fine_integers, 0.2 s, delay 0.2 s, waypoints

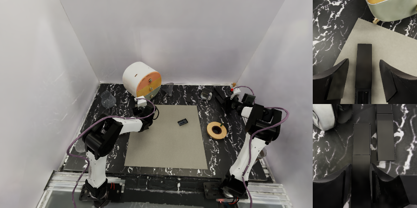R 537 -468 25, 85 26 -46, 29 -96 0, 34. L 454 128 55, 84 32 -43, 36 -93 0, 56. Camera -81 8 817, 62 2 -78, -1 -100 -3
53714,-46773,2494,-25336,-3784,-15434,3392,45404,12841,5462,-24582,-4556,-15567,5615

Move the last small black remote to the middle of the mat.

53557,-46697,2287,-25412,-3721,-15254,2072,45417,12831,5481,-24696,-4620,-15561,5596
